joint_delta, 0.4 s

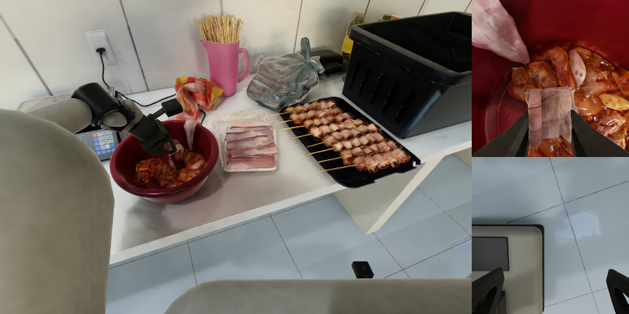R joints 47 31 9 -119 17 49 -1, 236 -282 -252, 29 -1 -96, 0 -100 1, 89. L joints -39 62 -39 -100 26 36 -49, 550 251 91, 25 -43 -87, -86 -52 1, 34. Torso joints 687. Base. Camera 66 60 541, 70 1 -71, 0 -100 -1

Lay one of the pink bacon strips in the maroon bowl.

L519520499507494471500496 B500500500
